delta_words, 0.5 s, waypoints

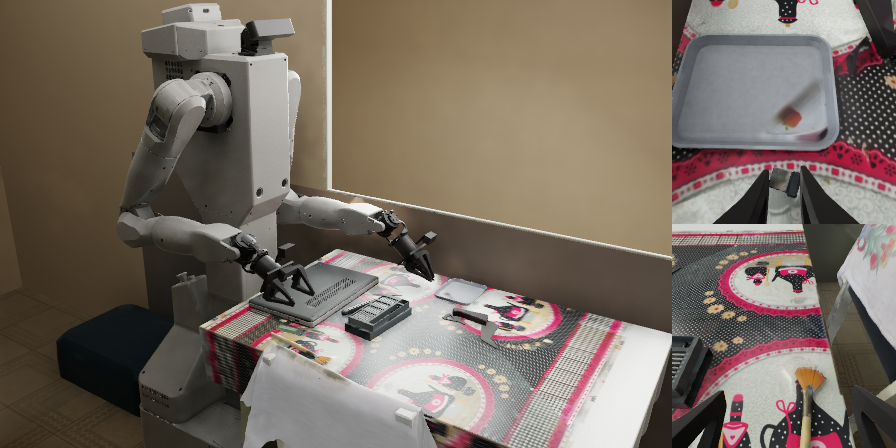R -90 748 1504, 74 40 -53, -58 -2 -82, 79. L 289 843 1838, 62 66 -43, -57 0 -82, 19. Camera 888, 0 34 94, 100 0 0

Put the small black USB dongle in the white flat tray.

R down 45 near 16 tipaway 11 cw 6 tipleft 12 close 47 L right 38 down 20 near 37 tipaway 1 tipleft 2 close 5
